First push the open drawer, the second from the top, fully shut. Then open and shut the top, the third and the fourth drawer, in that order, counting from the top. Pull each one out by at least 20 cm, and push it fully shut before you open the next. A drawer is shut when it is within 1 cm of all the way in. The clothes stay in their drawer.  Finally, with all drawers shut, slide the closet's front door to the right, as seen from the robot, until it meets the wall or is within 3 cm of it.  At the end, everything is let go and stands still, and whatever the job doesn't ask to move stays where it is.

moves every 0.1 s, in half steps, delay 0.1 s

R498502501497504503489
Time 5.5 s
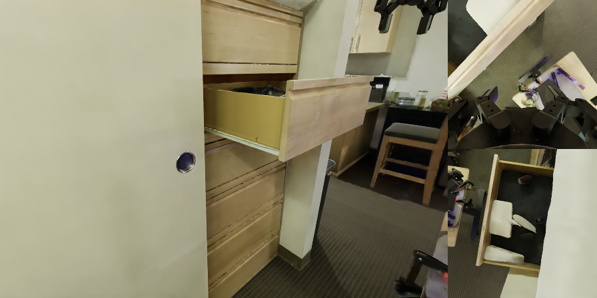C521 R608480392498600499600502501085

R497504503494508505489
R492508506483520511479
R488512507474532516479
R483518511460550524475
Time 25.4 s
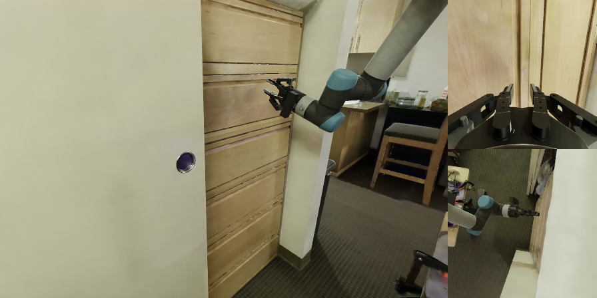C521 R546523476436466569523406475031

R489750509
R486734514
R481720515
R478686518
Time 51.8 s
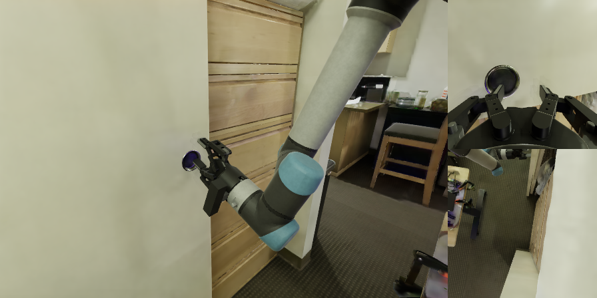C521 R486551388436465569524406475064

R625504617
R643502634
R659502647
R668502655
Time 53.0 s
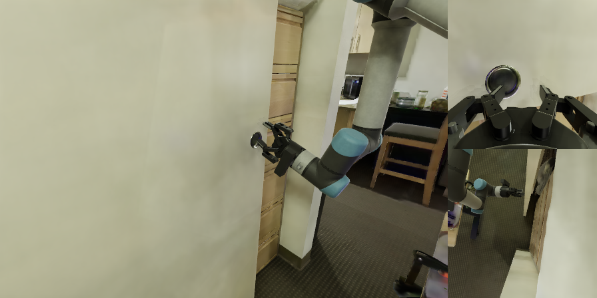C521 R540552438436466569523406475064

R678500657
R678500657
R678500657
R678502657
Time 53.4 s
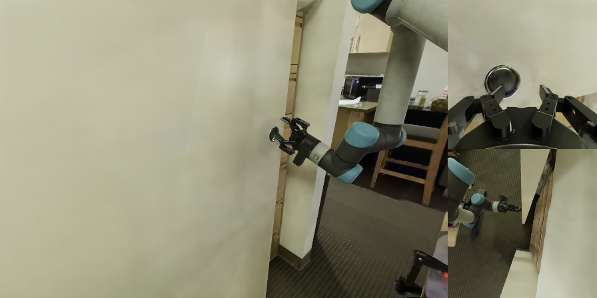C521 R560551457436466569523406475064

R678502657
R678502657
R675502654
R674502653
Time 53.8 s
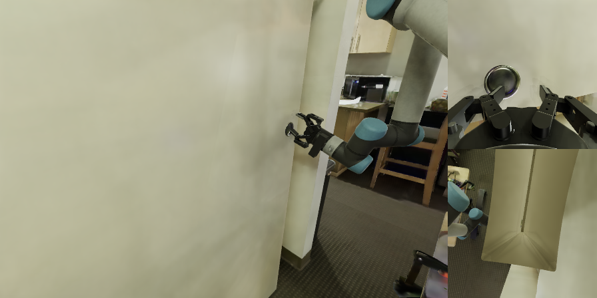C521 R578551473436466569524406475064

R665504644
R658504635
R642504622
R630504611
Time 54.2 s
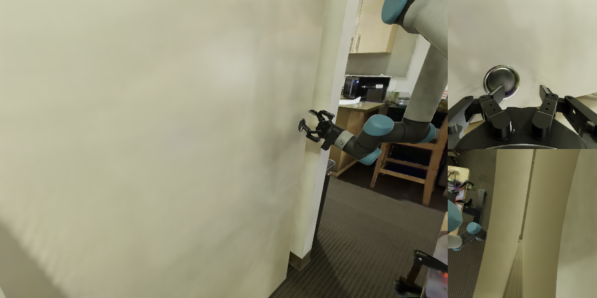C521 R599551492436465569523406475064

R612504595
R598504583
R581506568
R566506557
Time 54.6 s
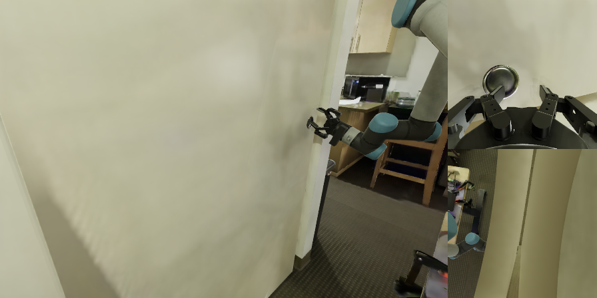C521 R610551502436465569523406474064

R551506541
R541506531
R529506517
R523506507
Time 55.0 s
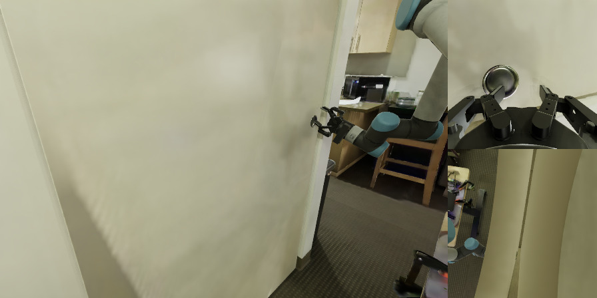C521 R616551508436465569523406474064

R524506491
R525506477
R540508455500500500521
R553506435500500500521
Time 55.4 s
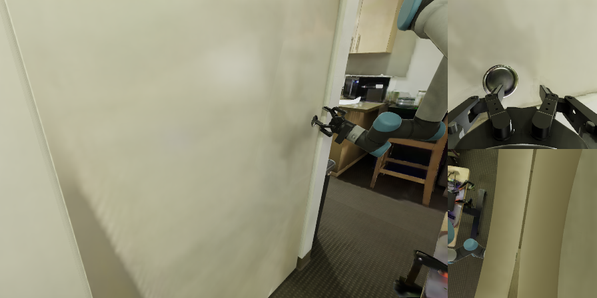C521 R619551507436465569523406474064

R566506419500500500521
R574504410500500500521
R569502416499500498511
R561502425
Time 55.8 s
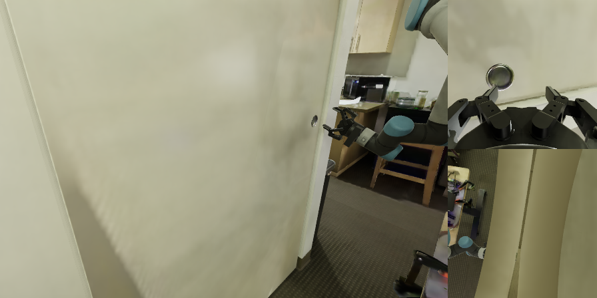C521 R626552497436465569523406474085

R543502448
R528500467
R516500482
R510500490
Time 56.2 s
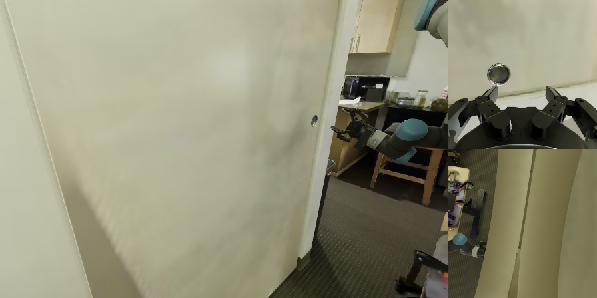C521 R631551492436466569523406475085

R506502495
R505502496
R503502497
hold
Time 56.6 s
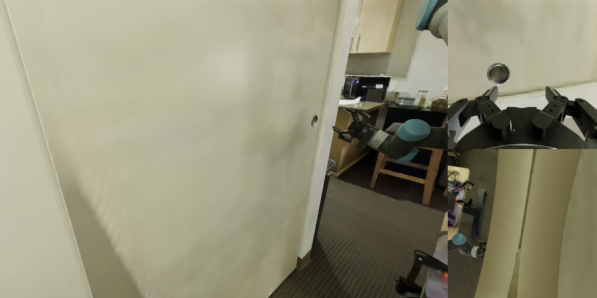C521 R632551491436466569523406475085

hold
hold
hold
hold
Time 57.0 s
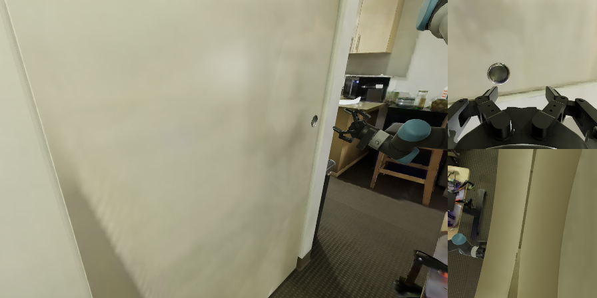C521 R632551491436466569523406475085

hold
hold
hold
hold
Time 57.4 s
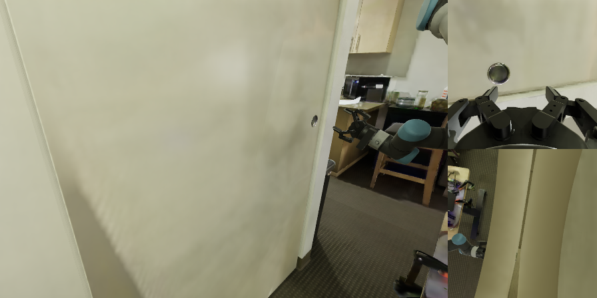C521 R632551491436466569523406475085

hold
hold
hold
hold
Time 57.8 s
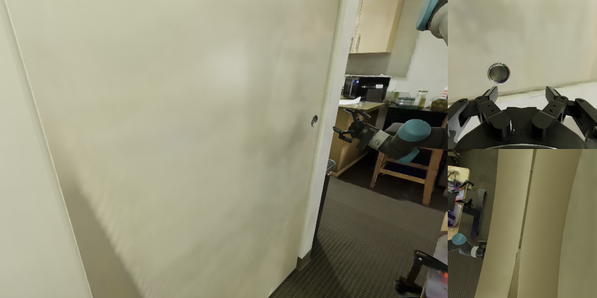C521 R632552491436466569523406475085

done
